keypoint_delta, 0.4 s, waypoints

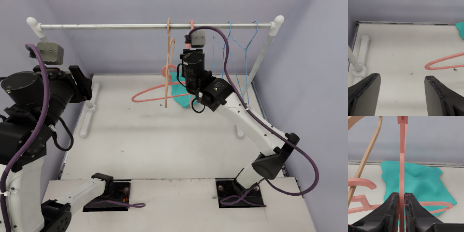R 69 439 514, -1 14 99, 100 -4 2, 5. L -282 378 352, -3 20 98, 100 1 2, 44. Camera 851, 1 86 52, 100 -2 0

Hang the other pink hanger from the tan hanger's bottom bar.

R498499496507497500498499499 L500500500504500500495500500
